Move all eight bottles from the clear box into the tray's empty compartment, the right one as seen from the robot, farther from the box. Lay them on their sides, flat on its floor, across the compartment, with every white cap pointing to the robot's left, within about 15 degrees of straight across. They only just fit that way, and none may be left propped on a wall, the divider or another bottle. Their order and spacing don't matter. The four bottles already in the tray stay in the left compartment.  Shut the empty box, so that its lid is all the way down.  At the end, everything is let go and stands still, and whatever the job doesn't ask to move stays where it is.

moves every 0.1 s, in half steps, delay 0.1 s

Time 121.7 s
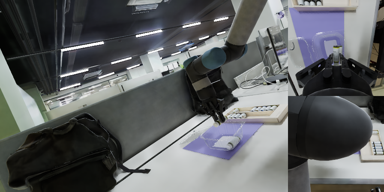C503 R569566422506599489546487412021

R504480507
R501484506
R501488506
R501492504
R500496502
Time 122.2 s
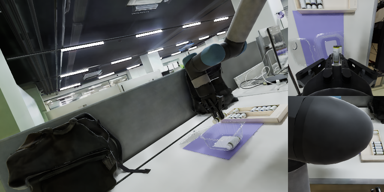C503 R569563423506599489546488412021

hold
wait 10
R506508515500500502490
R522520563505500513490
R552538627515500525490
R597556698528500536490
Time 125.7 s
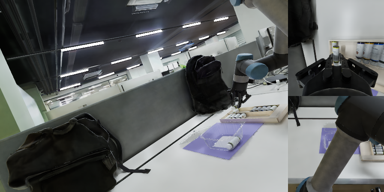C503 R623580486474590536547544423021

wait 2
R505506503496500507490
R513514509491500513490
R515514511489500515490
R513518509491500513490
R510520506494500508490
R507520504
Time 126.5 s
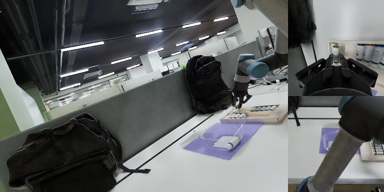C503 R625582487469589532544543422021

R505520505
R503520503502500500490
R501520504503500495490
R501520504506500492490
R499524502508500490490
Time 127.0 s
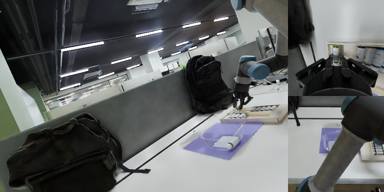C503 R626585488469589532545544422021

R496524501507500488490
R494526500507500488490
R494520500504500491490
R493516498503500495490
R495510497501500498514
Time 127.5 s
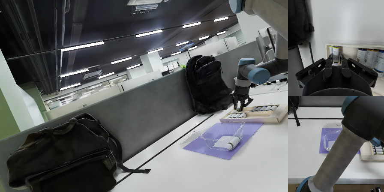C503 R626588488474590536547544423021

R495508497500500500507
R495506497500500500507
R495504497500500500507
R497498495
R500492492
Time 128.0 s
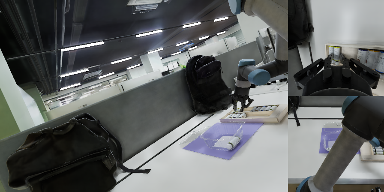C503 R626588488474590536547544424028

R505476488
R511460485
R508436484
R504416484
R492402477
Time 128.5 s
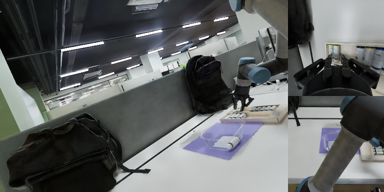C503 R626584486474590536547544423028

R480392468
R472388464
R468384461
R474410469
R483436480
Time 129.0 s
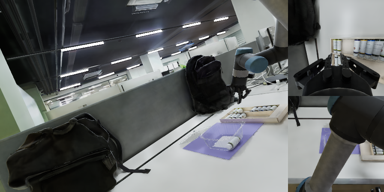C503 R622569481474590536547544423028

R491460488
R497476495
R499484496
R500490498
R500494500
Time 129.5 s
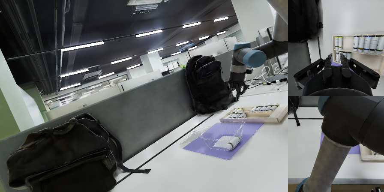C503 R621564480474590536547544424028

hold
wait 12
R488504493496500499500
R452512473485500500500
R403524440470502497500
R349536398453504493500
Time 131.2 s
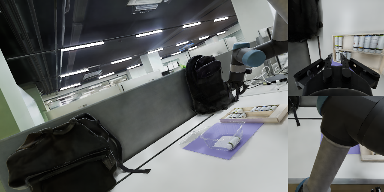C503 R616566477475592531547540421028

R306540351439504486500
R338530371450504488500
R325528337443504479500
R326520306443502469500
R363512340454502472500
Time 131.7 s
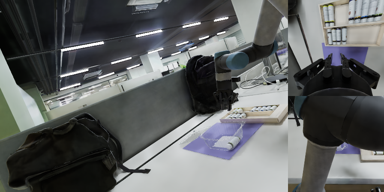C503 R590572455483598503547511413028

R364506311451500463500
R378498300454498458500
R388490291457496453500
R407484303464496453500
R434482343474496461500
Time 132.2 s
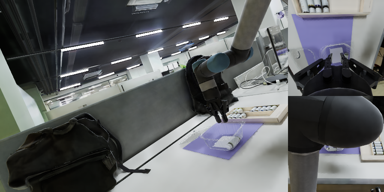C503 R573573428502598481547482414028

R459482395485496473500
R478486437492498484500
R490488467496498491500
R496492484
R499492494
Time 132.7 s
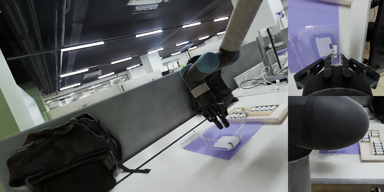C503 R568572415514596474546471416028

R500494498
R500494500
R500496500
hold
hold
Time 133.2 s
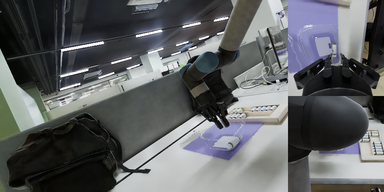C503 R568571415514595474546470416028

hold
hold
hold
R501510498500500500472
R503520495500500500472
R504530493500500500472
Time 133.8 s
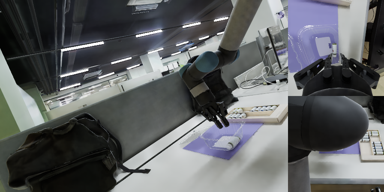C503 R568571415514596474546471416020

R506538490
R505544488500500500487
R507546486
R507548486
R509548485
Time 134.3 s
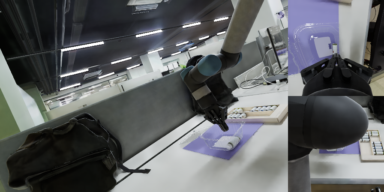C503 R568576414514596475546472416001

R509548485
R509548485
R509546485
R509546487
R508540490
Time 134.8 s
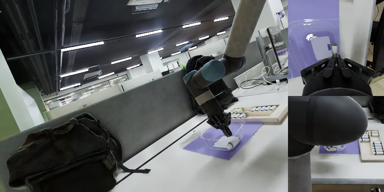C503 R569583412514596475546472416001

R507534494
R505528497
R504522501
R498518509
R496516516
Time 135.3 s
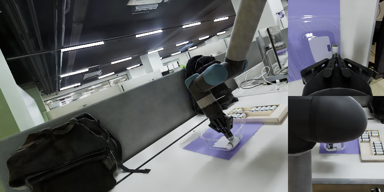C503 R569586412514596475546472416001

R494512516
R492512518
R490510519
R490510517
R490510517
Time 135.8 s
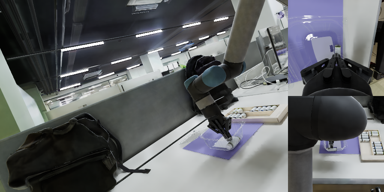C503 R568587415514596475546472416001

R490510517
R490510517
R491508515
R494496510
R495484505
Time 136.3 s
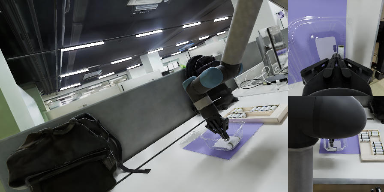C503 R566587418514596475546472416001

R498484500
R499486496
R501490496
R502494493
R502496493
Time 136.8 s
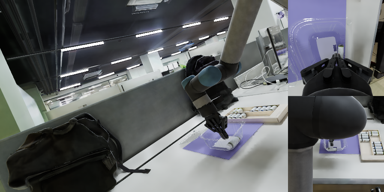C503 R566585418514596475546471416001

R504498491
R504498491
R504498491
R504498491
R502500493500500500527
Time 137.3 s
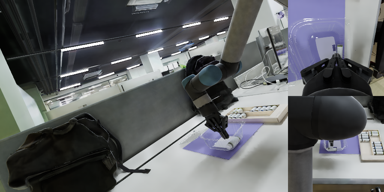C503 R567585417514596475546471416001

R503500495500500500527
R503500495500500500527
R501500498498500500526
R501500498498500500512
hold
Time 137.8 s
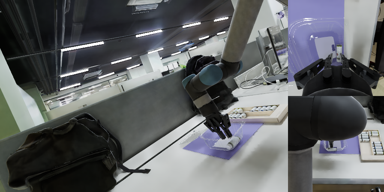C503 R567584416514596475546471416028

hold
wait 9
R497486505
R496468509
R493452512
R492440516
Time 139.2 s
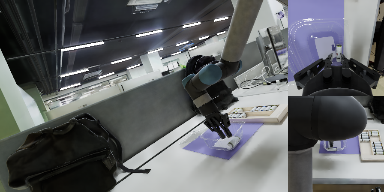C503 R567583417514596474546470416028

R493450512
R494462510
R495476505
R496486501
R498492500
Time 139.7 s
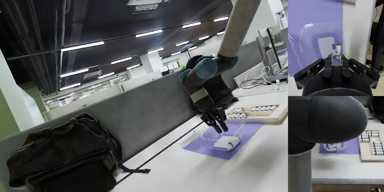C503 R566577419514595474546470416028

R498494499
R498496499
hold
hold
hold
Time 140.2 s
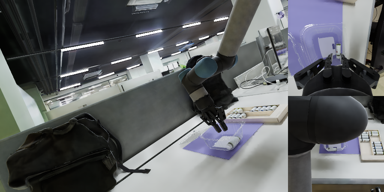C503 R566576419514596474546471416028

hold
R498478499
R496456499
R498456499
R498464500
R500478500
R500488500
